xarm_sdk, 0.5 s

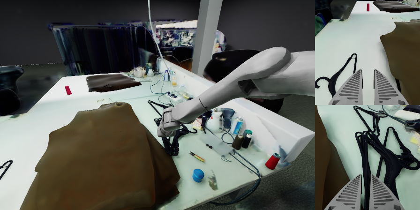R 501 -24 62, 57 4 -82, 6 -100 0, 23. L 198 724 166, 67 22 -71, 31 -95 0, 33. Base. Camera -120 23 649, 87 -1 -50, -1 -100 0
right.set_servo_cartesian([500.9, -24.0, 61.5, -179.7, -34.8, 3.2])
right.set_gripper_position(160)
left.set_servo_cartesian([197.5, 723.8, 166.3, 180.0, -45.1, 18.0])
left.set_gripper_position(231)
base.move(0.0, 0.0, 0.0)

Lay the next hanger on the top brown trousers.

right.set_servo_cartesian([502.8, -24.4, 54.7, -179.7, -34.8, 2.9])
right.set_gripper_position(166)
left.set_servo_cartesian([197.7, 723.9, 166.4, 180.0, -45.1, 18.0])
left.set_gripper_position(238)
